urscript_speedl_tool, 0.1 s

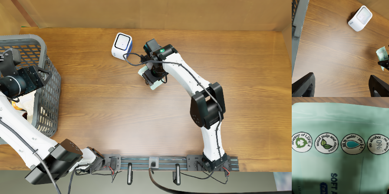R 46 820 380, -14 99 6, 79 7 61, 68. L -340 556 265, 26 74 63, 86 -46 19, 61. Camera 914, 1 94 33, 100 -1 0

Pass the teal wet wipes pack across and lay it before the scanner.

speedl(in_tool([-0.006, 0.010, 0.112, -0.11, -0.10, 0.07]), a=5) # right
rq_move(91) # right
speedl(in_tool([0.015, -0.270, -0.015, 0.36, 0.03, -0.24]), a=5) # left
rq_move(54) # left
